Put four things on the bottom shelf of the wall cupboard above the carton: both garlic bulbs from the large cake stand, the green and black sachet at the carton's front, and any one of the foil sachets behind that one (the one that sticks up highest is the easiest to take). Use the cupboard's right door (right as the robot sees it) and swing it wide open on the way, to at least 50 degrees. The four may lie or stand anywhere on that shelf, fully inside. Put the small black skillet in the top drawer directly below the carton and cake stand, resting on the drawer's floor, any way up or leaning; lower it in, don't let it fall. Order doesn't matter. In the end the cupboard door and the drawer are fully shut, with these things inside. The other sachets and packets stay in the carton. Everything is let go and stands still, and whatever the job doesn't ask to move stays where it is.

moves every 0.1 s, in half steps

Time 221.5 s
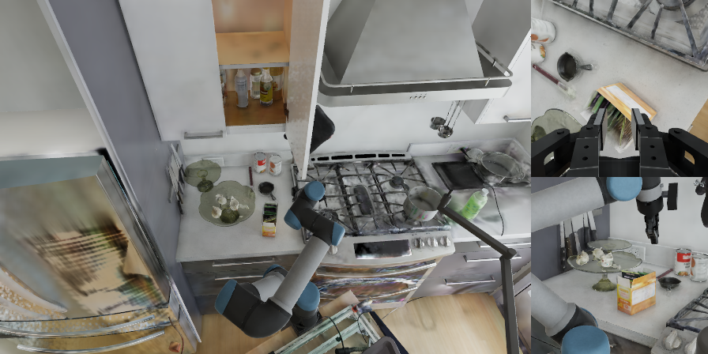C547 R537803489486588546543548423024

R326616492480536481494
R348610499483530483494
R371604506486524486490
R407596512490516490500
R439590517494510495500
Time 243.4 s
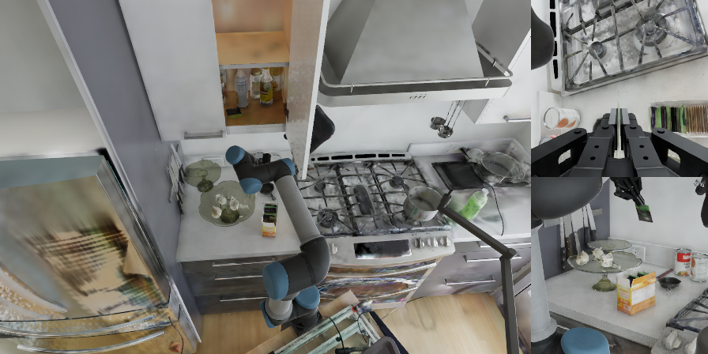C547 R508776513546580539495546412003

R496264549550496499497
R497262551548496501497
R497264557548496501497
R496266561548496501497
R494276580548498501497
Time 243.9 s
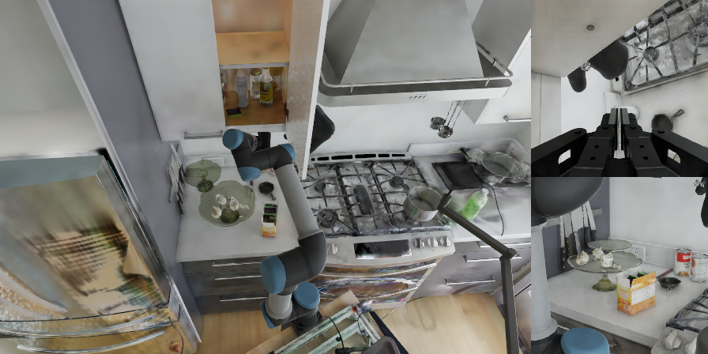C547 R507742521544568559496567426003

R493286597548498501497
R489328618541498500497
R489366633534500499497
R488426656524502499497
R488472676515504497497
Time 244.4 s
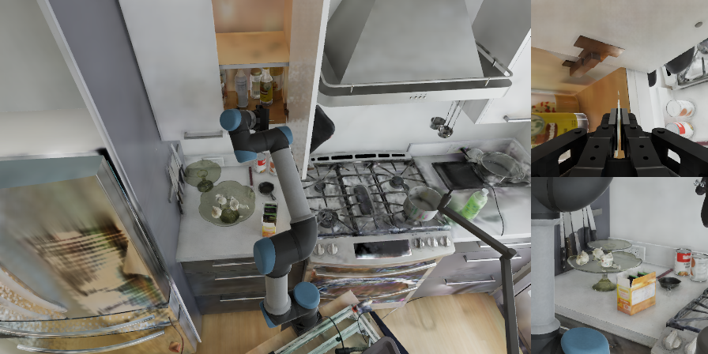C547 R505718540544555571496580440003

R497506681510504498497
R506524678505504497497
R522532653
R534534629
R533536592
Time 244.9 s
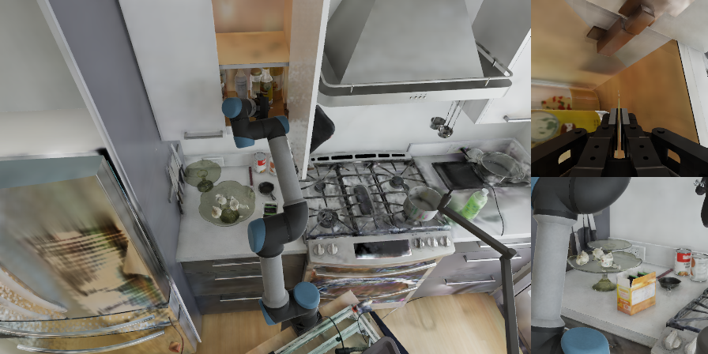C547 R506722564546552572497582443003

R529536563
R519528536
R512520520
R507512511500500500524
R505504504500500500524
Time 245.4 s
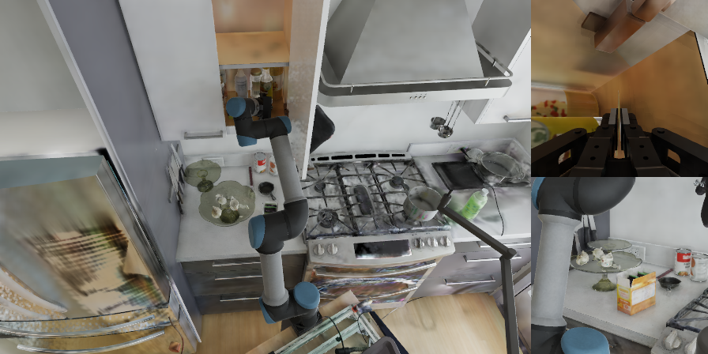C547 R509726570546552572497582443003

R504500501500500500524
R503498500500500500524
R501496498500500500516
R501496498
R500496497
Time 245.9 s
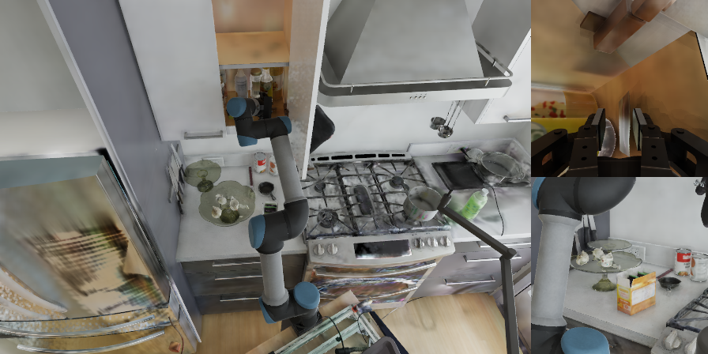C547 R509726571546552572497582443027

R500496497
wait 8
R490492487
R482482472
R468476453
R460472439
R451476424500498497500
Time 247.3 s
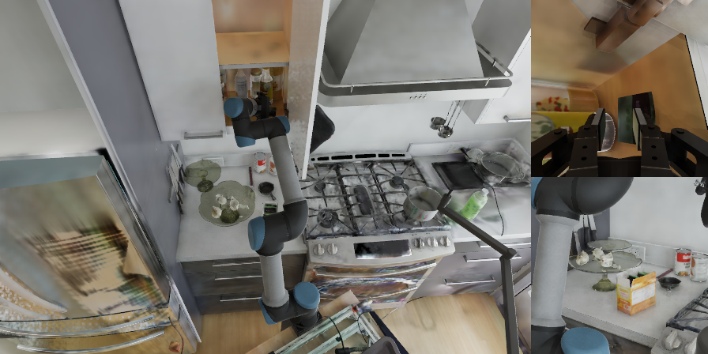C547 R506723566546552572497582443027

R445482413500496497500
R436506398492482488500
R426532388482468480500
R420562383473450470500
R419586382466436462500
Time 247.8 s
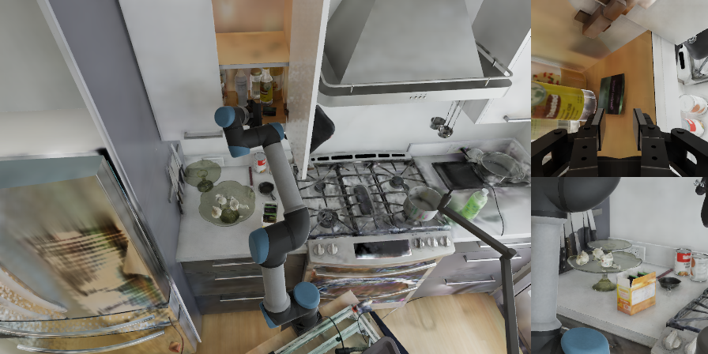C547 R496724550541553574509578439027

R418604386463426457500
R420614390460420454500
R419624400458416453500
R418632407457414454500
R417638419456412456540
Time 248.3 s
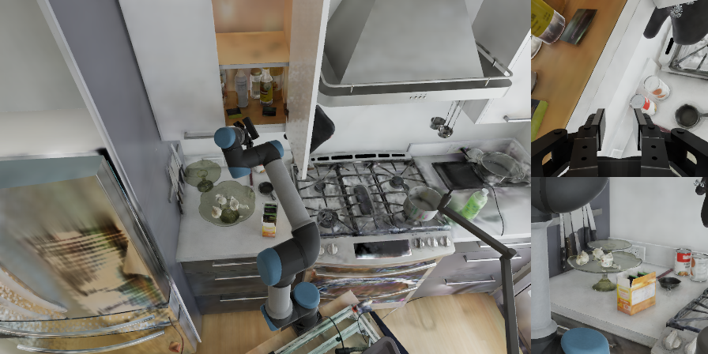C547 R484740534523562575552558437027

R416644429455410458540
R415648440455410460540
R414652450454408462540
R415656461454408465535
R415660471453408466520
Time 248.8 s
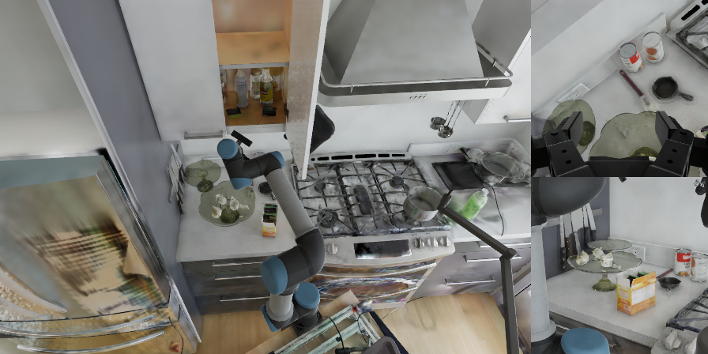C547 R472762526503576565586531460066

R417662478453408469506
R419664482453408469505
R421664487453408469500
R422664491451408468500
R425664493450408469500
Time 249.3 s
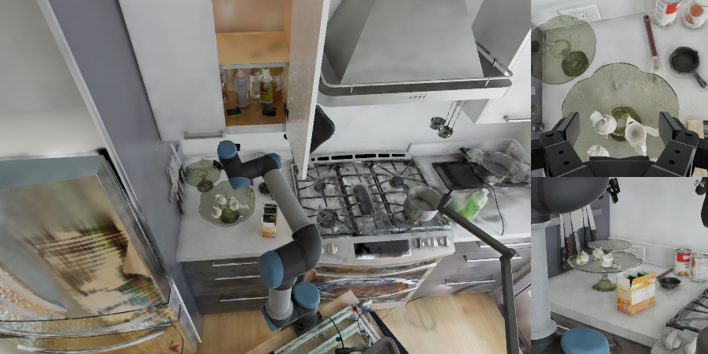C547 R459785523491590543600510501072

R429662496450408469500
R432660498450408469500
R435662501452408471500
R446656502459424474500
R456650503467438481500
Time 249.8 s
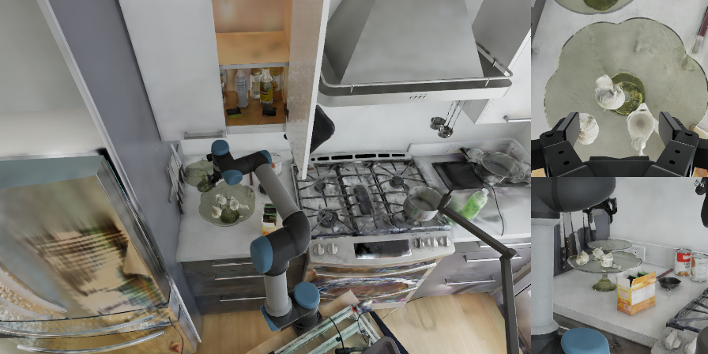C547 R449808523492598516589500545072

R469634503477460487500
R479622503486476491500
R489590501493488496500
R494562501497494497500
R497540500
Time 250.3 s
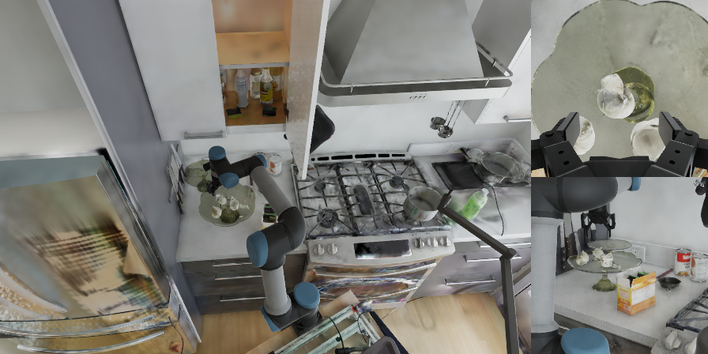C547 R446823523495600508583500556072

R497526500
R497518500
R498514499
R498512499
R500508500
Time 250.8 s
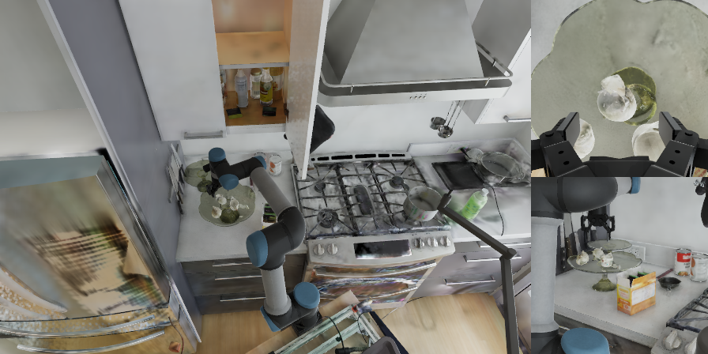C547 R446825523495600508582500557072

R500504500
hold
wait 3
R498516499494492498500
R497534500489484494500
R496552499488480493500
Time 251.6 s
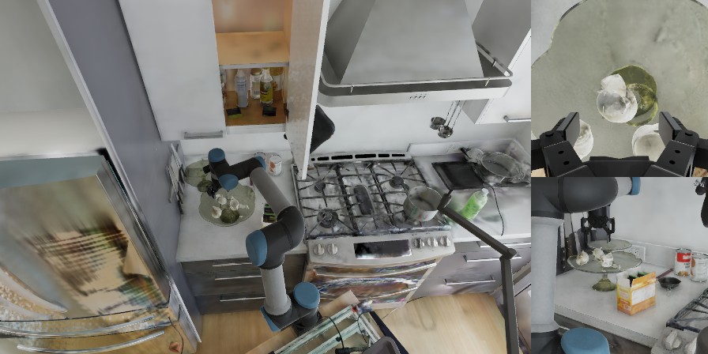C547 R446828523496600505581500559072

R494566501488478490500
R496568499491482492500
R497568500492486494500
R498568499495492496500
R498566499497494497500
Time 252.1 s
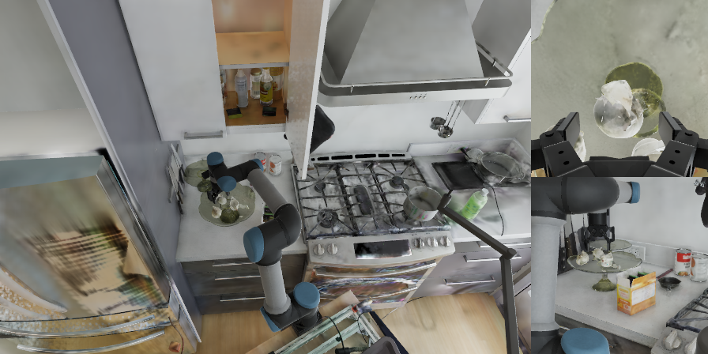C547 R446838523500600500575500566072

R500550500
R500534500
R500518500500500500460
R500510500500500500460
R500504500500500500460
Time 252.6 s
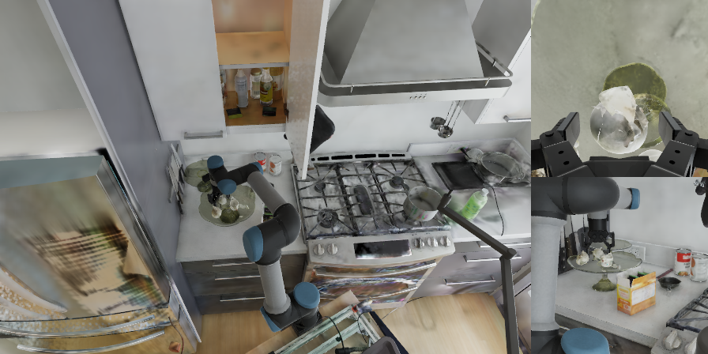C547 R446843523500600500575500567066

hold
R500500500500500500460
R500500500500500500460
R500500500500500500460
R500500500500500500460
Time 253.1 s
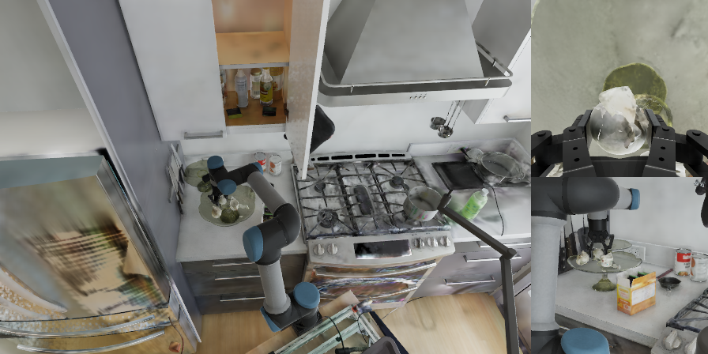C547 R446843523500600500575500567045

R500500500500500500460
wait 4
R500482500
R500466500
R504444495
R506424492
R509414489
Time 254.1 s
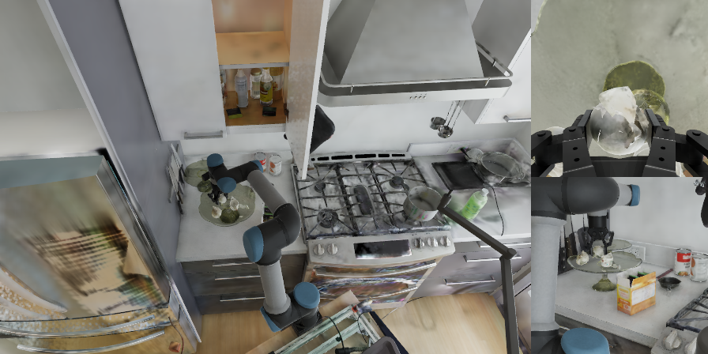C547 R446838522501600499575500567045

R510410488
R509428492
R507448495
R504464498
R504476501
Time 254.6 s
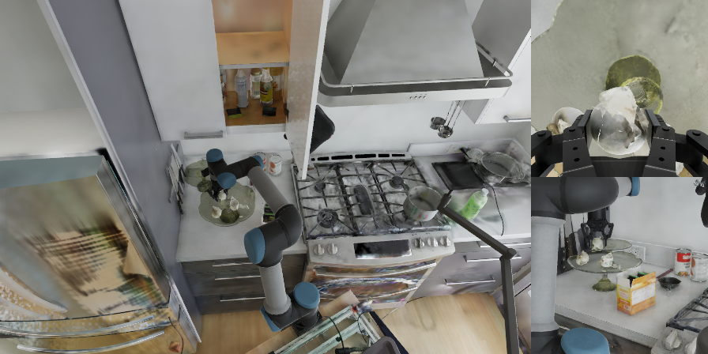C547 R447830521501600499574500567045

R504482501
R503484503
R503488503
R502490501
R502496501
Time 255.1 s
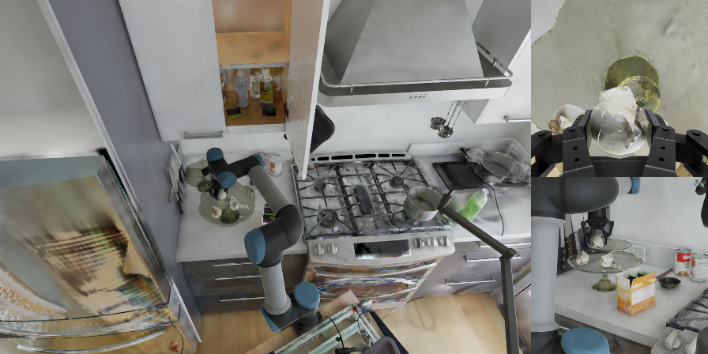C547 R447828521500600500575500567045

hold
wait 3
R507484501506504502490
R517464501512508505490
R537420505525516507490
R555384506535522511490
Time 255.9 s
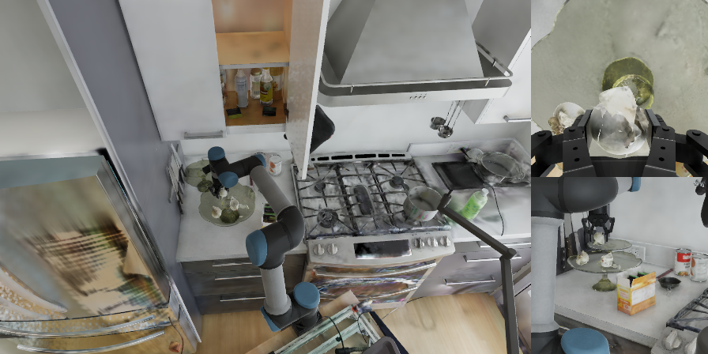C547 R449823521499600505577498564045

R569350510545528514490
R581328512553532515490
R584312517554536516490
R587304520555538514490
R585298526553538515490
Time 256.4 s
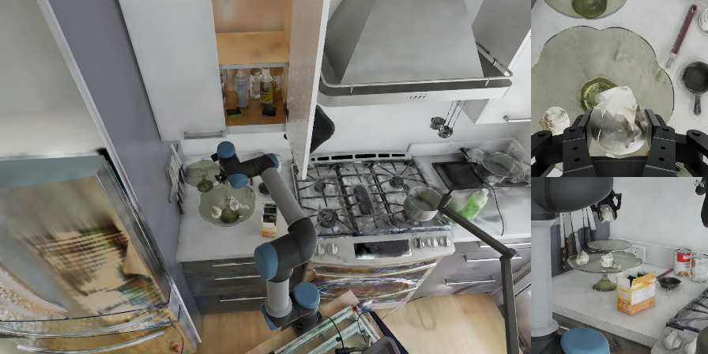C547 R460797524494595532586489549045

R584296530551538513490
R581292533550538515490
R580290538548538514490
R578288541545538514490
R577288545545538514490
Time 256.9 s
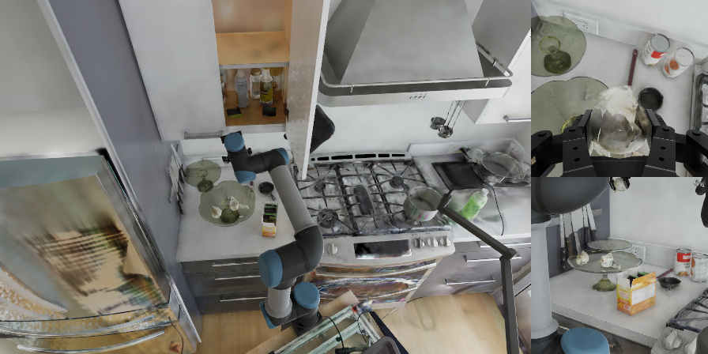C547 R473766529497583556595485528045

R575288551545538514490
R574288555545540514490
R571296571545542514490
R570302586547546515490
R557336607545548514490
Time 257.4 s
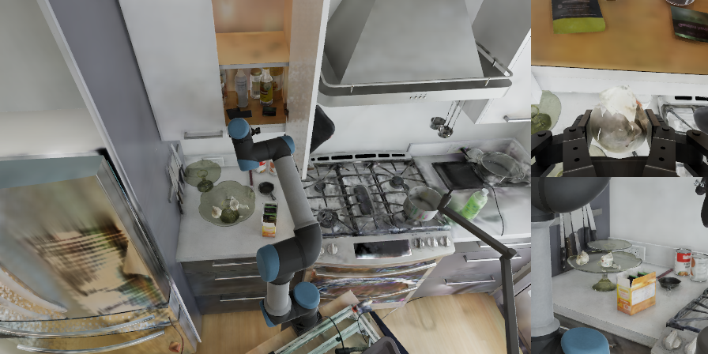C547 R484735539505567574599488503045

R548368625545548514490
R530422646541546513490
R516468663537544512490
R510504671531538510490
R509526673525534507490
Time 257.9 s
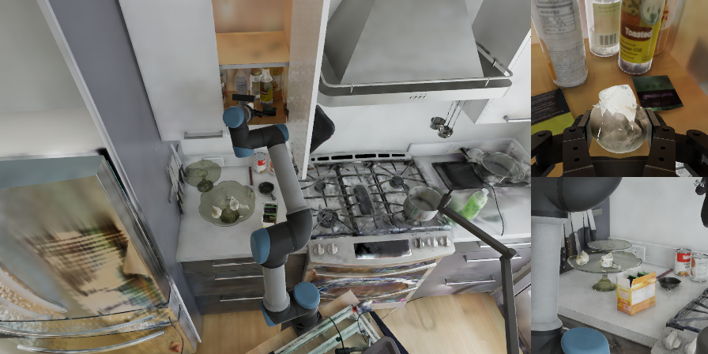C547 R488723560520552583598497479045

R513536651516524506490
R517540630510516503490
R515542595506508502490
R512544567
R509536543
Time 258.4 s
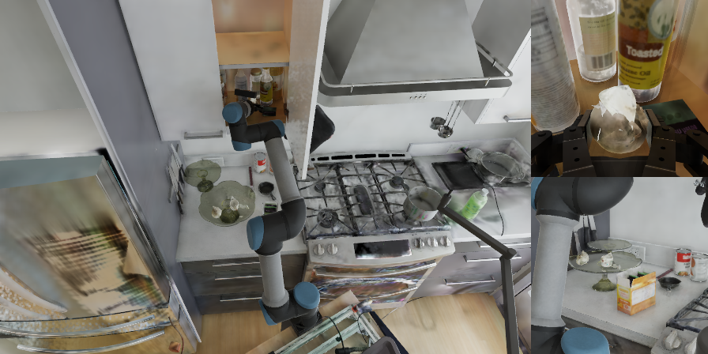C547 R491727577526547584596500470045

R504526527
R500520516498500499516
R498516512498500499516
R498514509497500500516
R496514507497500500516
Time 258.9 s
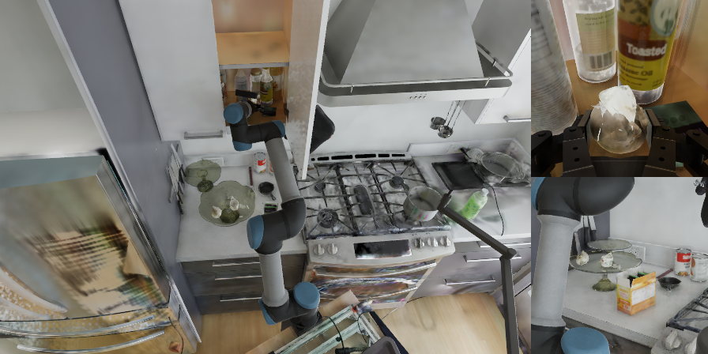C547 R491729579526547585595500470052

R498512506497500500516
R497508503
R499504502
hold
hold
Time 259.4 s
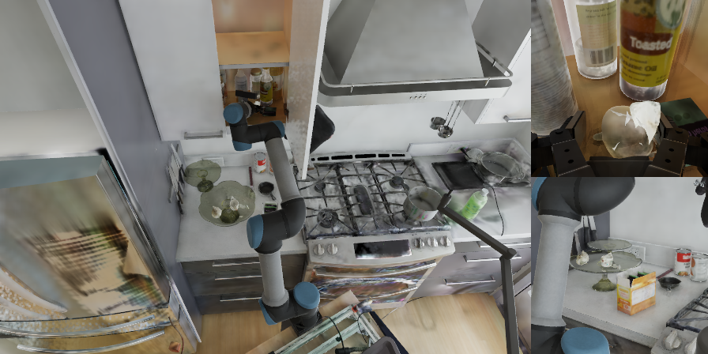C547 R491731580526548584595500470061

R501496498
R501496498
R501496498
R501496498
R500496500
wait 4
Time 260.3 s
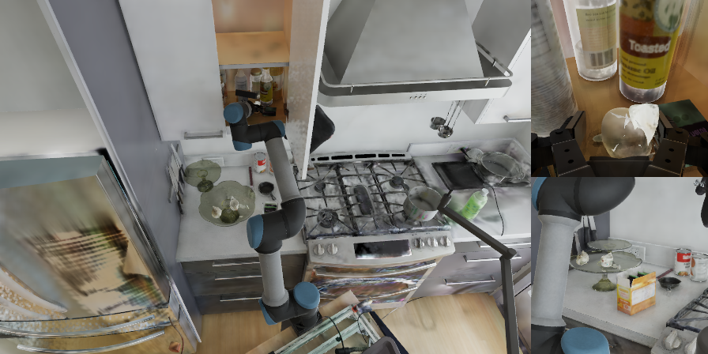C547 R491730580526547584595500470061

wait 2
R492496478
R486488457
R480478414
R475468379500498500500
R491470347500492503500
R510474327498486506500
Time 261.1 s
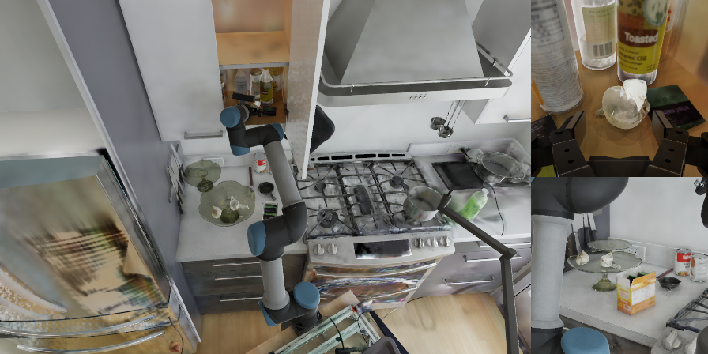C547 R489727568525548584596500471061

R520494330499484507500
R523512340498482509500
R502550346498484506516
R481584350498486506516
R456614355497490503516
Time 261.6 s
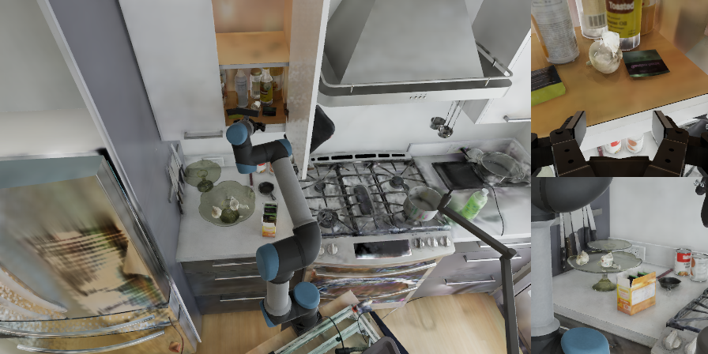C547 R490731544517550585598503479065

R435636361499492502516
R419650369500494500506
R410658377
R403662382500498497500
R399664386
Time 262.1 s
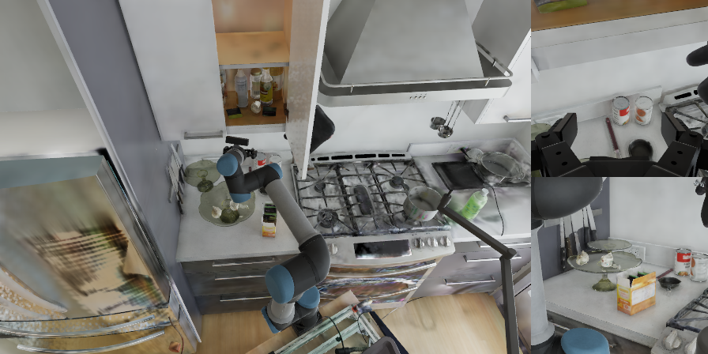C547 R478753525514550585598503482076

R397664389
R395664391
R394666392500500497500
R394668395
R394670395
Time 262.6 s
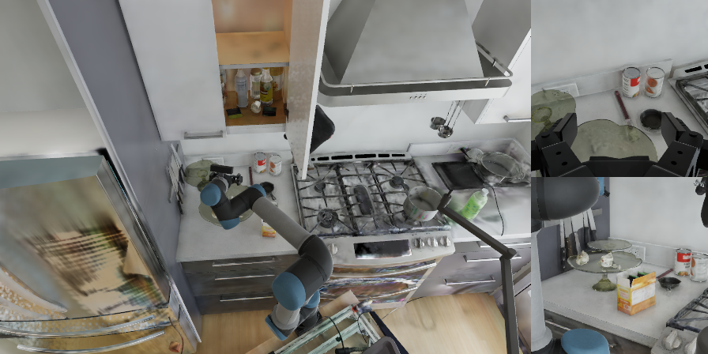C547 R462778510515550585598502482076

R396672397
R399674396500500497500
R402676399
R407678405
R412682412
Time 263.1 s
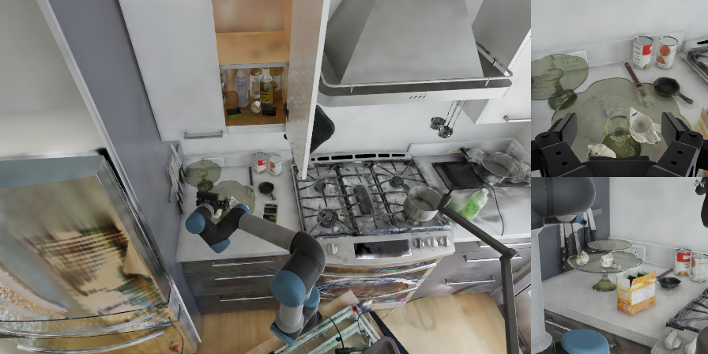C547 R446804495515551585598501482076

R430668437
R448654460
R469628490
R487608513
R496574517
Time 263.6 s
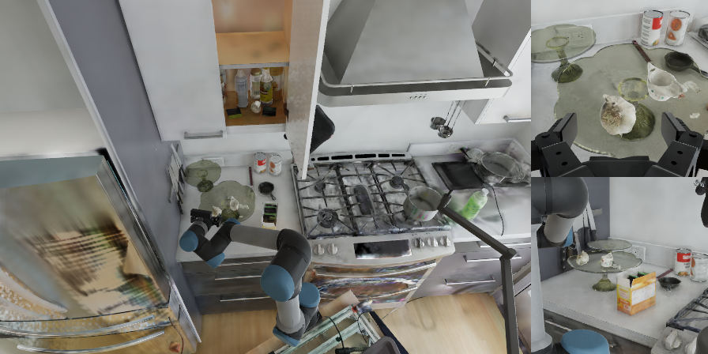C547 R439825491515550585598501482076

R501548514
R504528508
R503516503
R502510501
R503506500
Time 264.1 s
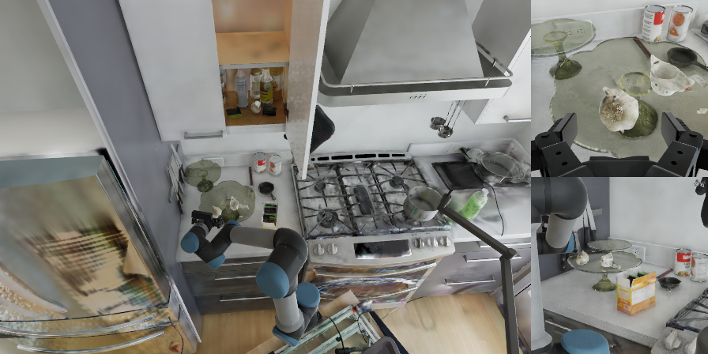C547 R439829492515550585598501482076

R503506500
hold
hold
hold
hold
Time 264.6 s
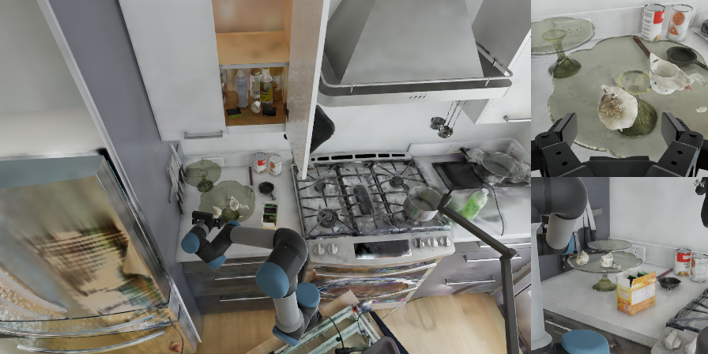C547 R439830492516550585598500482076

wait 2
R502514517
R505530532
R506544549
R509556559
R509554562
R510552560
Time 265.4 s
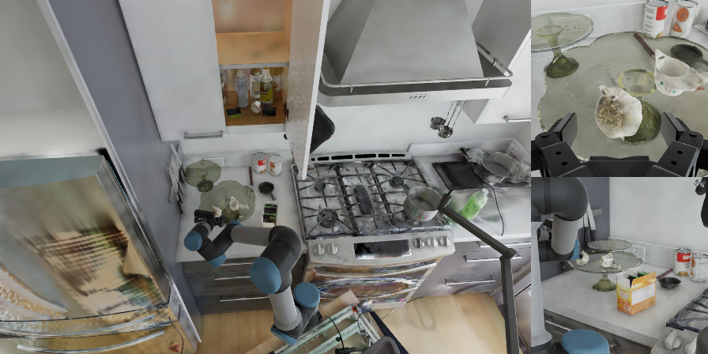C547 R440836499515550585598501482076

R510546557
R510542554
R508530540
R506520528
R503512515501500498460
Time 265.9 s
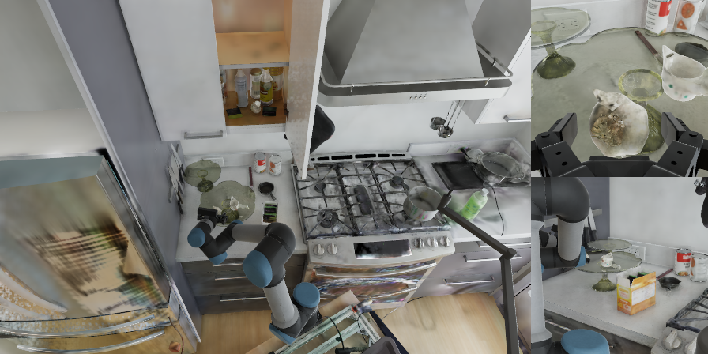C547 R441842506516550585598501482076

R502506507501500498460
R500504503501500498460
hold
R500500500500500500460
R500500500500500500460
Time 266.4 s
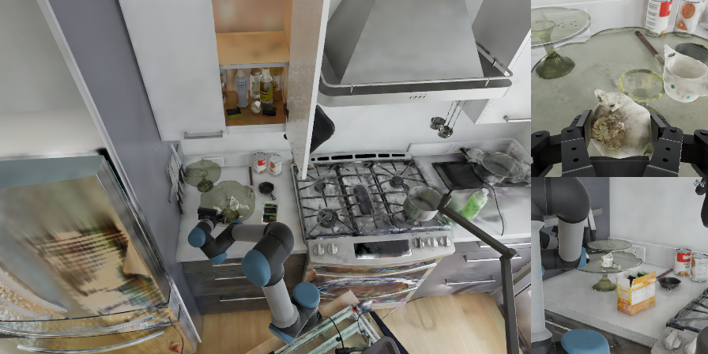C547 R441843507516550585598500482047

R501498498500500500460
R501498498500500500460
R501498498500500500460
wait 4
R498482499
R498468496
R497444487
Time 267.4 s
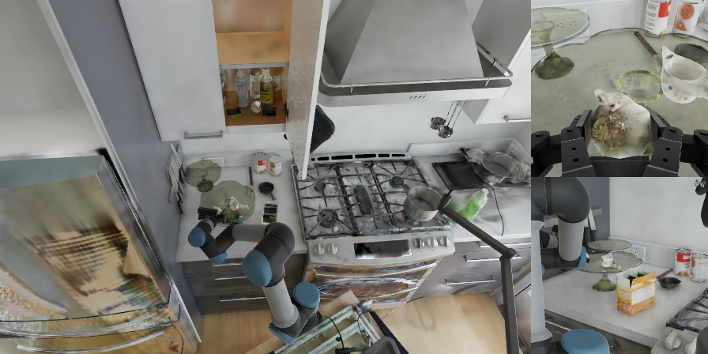C547 R442841507516550585598500482047

R494426479
R492420475
R490420471
R492438478
R493458484
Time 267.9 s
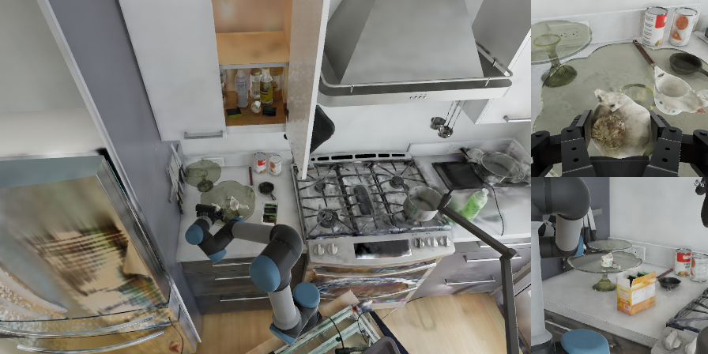C547 R441831503516550585598499482047

R495474491
R495484496
R496490499
R494492501
R494494501
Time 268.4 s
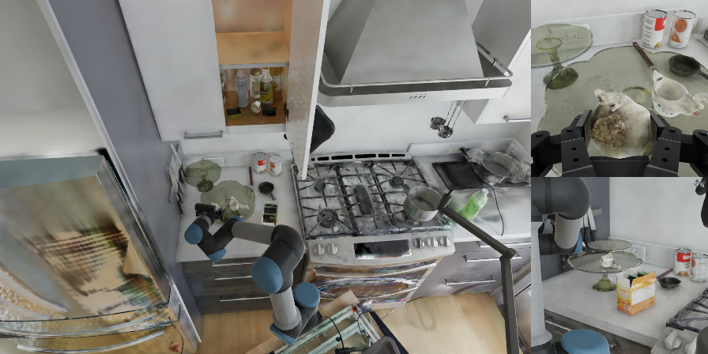C547 R441829502516550585598500482047

R497496500
hold
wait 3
R511482506
R520462511
R541422523
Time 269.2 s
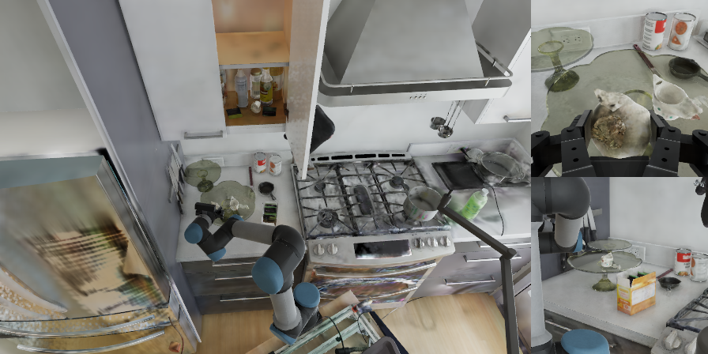C547 R441827503516550585598500482047

R560386534
R578354543
R590332551
R598320554
R601314557500498500490
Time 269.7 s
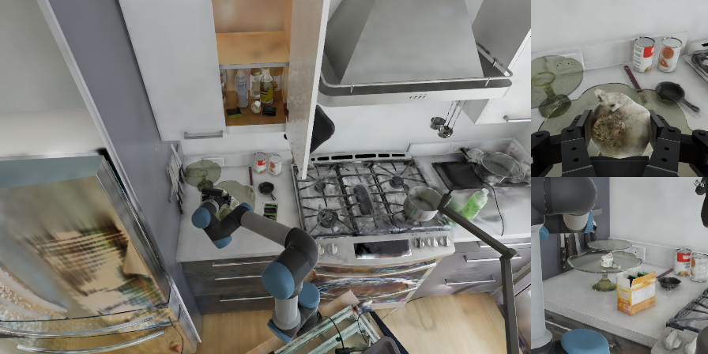C547 R452805509516550585598500482047

R604312559
R605310561
R607310559499496502490
R608310560
R608310560
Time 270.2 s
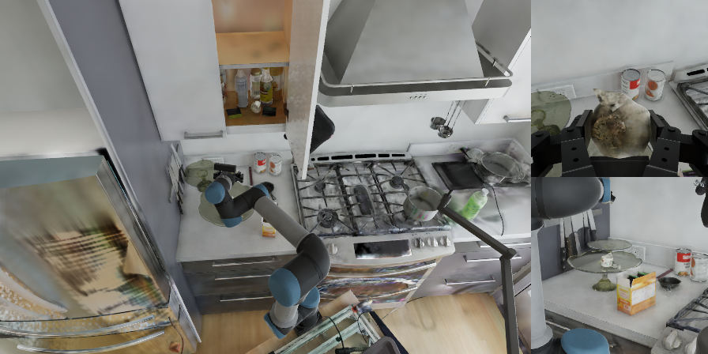C547 R468776519514550586599501483047

R607310562500496503490
R604310565
R603310567
R596312576
R589312584
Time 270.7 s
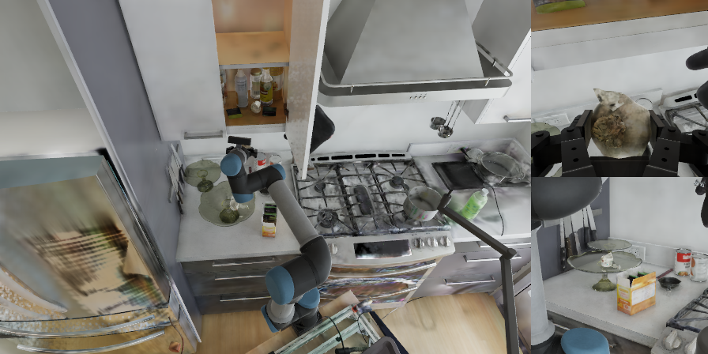C547 R483747529512550586599502485047

R565334595
R544356604
R505398613498502499490
R476434620498504496490
R459470632498504496490
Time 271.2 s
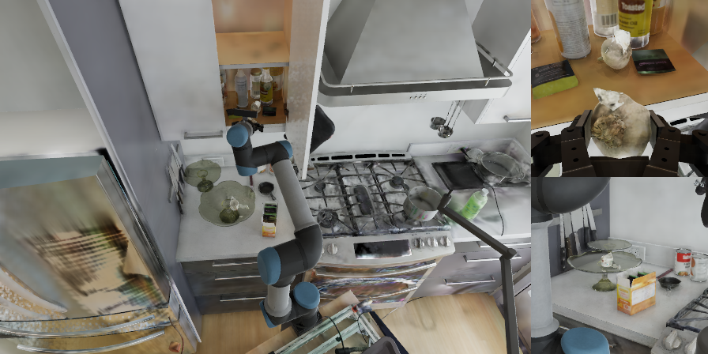C547 R487727544513549586599502484047

R453494642497506495490
R466514633498504496490
R479526620
R490536590
R498540566
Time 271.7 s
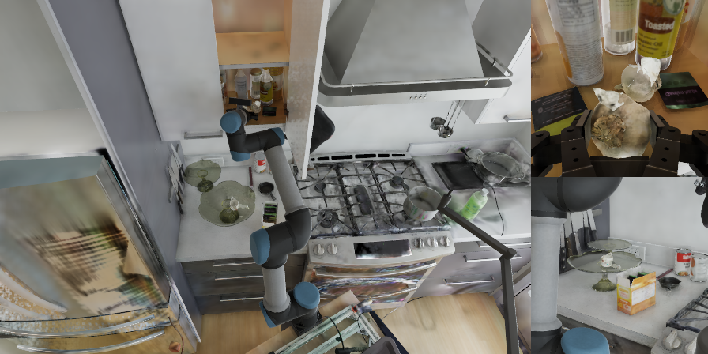C547 R483728562515549586598500482047

R501534542
R503526525
R502520517497500500516
R501516511497500500516
R501514508497500500516
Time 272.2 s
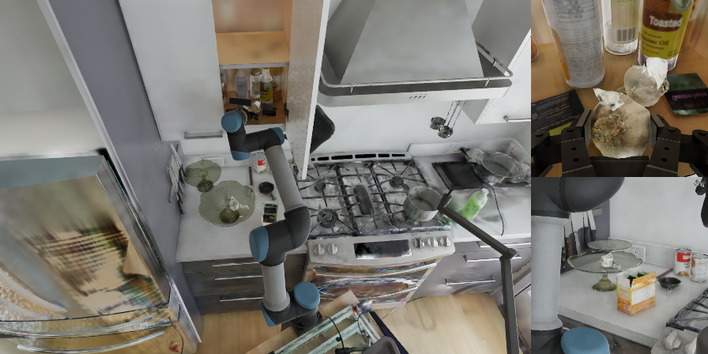C547 R483730565515549586598500482047

R502512507497500500516
R501510506498500499516
R502508504
R500506503
hold
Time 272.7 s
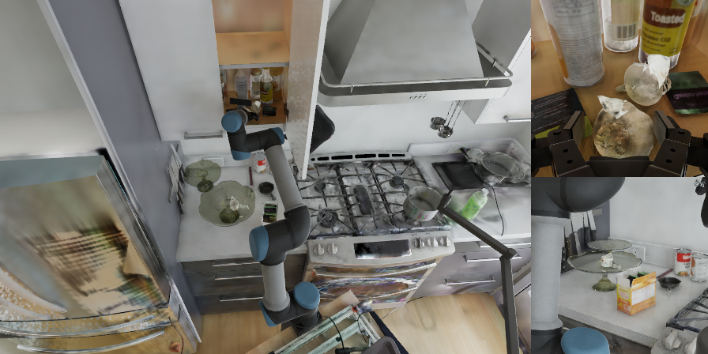C547 R483731566515550585598500482063

hold
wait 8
R495492475
R490484453
R492476416499502502500
R495468387497502503500
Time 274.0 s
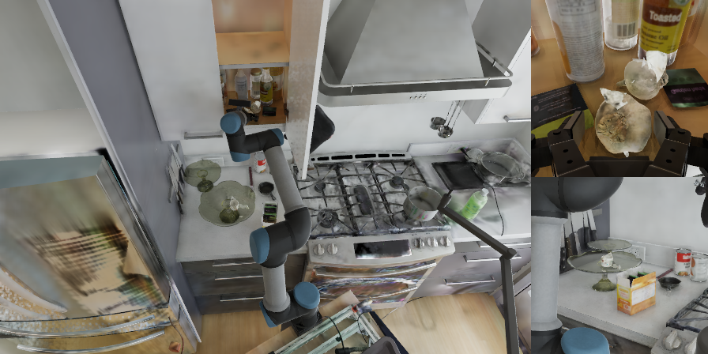C547 R482730561516550585598500482063

R518470352492506506500
R540472326488508511500
R566480309483510514500
R586486301479512519500
R601492298478514521500
